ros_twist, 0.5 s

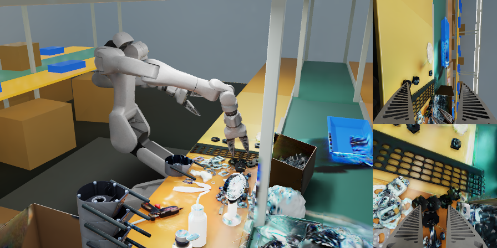R 662 -83 84, 15 32 -94, 95 22 23, 60. L 362 263 192, 93 1 -38, 38 -1 93, 119. Camera 955 -1670 813, -32 88 -34, 94 34 0

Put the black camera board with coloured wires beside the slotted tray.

right_twist: {linear: {x: 0.000, y: -0.076, z: -0.039}, angular: {x: -0.02, y: 0.05, z: 0.02}}
right_gripper: {position: 0.062}
left_twist: {linear: {x: 0.000, y: 0.000, z: 0.000}, angular: {x: 0.00, y: 0.00, z: 0.00}}
left_gripper: {position: 0.119}
